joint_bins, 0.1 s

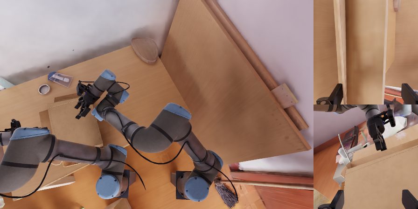R joints -37 -134 -76 -40 151 -36, 383 457 998, -59 68 -44, 80 40 -45, 88. L joints -6 -130 -78 -120 66 75, 292 661 891, 34 -82 -47, 18 -43 88, 88. Camera 101 -6 1986, 34 -1 -94, 3 -100 1

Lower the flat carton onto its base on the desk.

128 128 128 128 128 128 255 126 136 126 122 126 127 255
